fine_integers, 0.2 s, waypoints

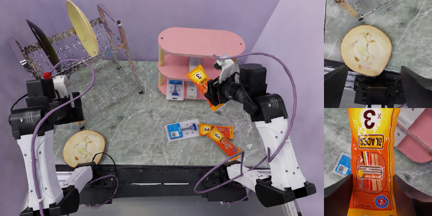R 264 -200 354, 72 45 -52, 58 -81 9, 55. L 174 338 316, 62 11 -78, 17 -99 0, 77. Camera -172 13 941, 52 -2 -85, -1 -100 2
26435,-20046,35400,-24222,-8396,-13962,5537,17423,33753,31566,-28985,-2474,-10248,7710

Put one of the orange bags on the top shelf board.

27879,-21729,40448,-25039,-4843,-15781,5137,17409,33743,31545,-28999,-2487,-10223,7736
